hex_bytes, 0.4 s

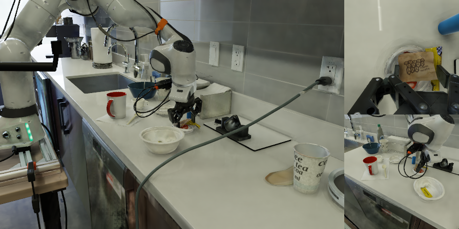R 55 424 1118, 5 93 35, 87 -21 44, 68. Camera 451, 0 33 95, 100 0 0

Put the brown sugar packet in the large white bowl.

7FC7FB7FD8008008003D3
